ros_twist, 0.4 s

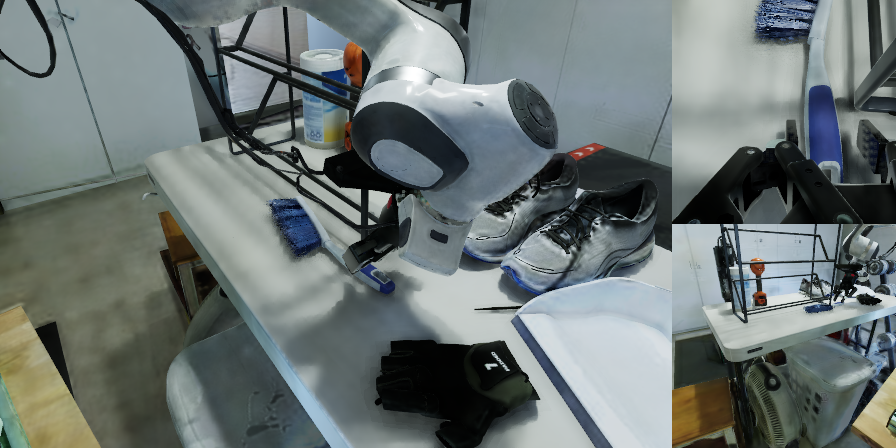R 545 -218 33, 3 60 -80, 100 -8 -2, 49. Camera 150 -590 437, 57 63 -53, 73 -68 -3

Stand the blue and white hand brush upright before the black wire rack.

twist: {linear: {x: 0.000, y: 0.004, z: -0.008}, angular: {x: 0.00, y: 0.00, z: -0.01}}
gripper: {position: 0.050}
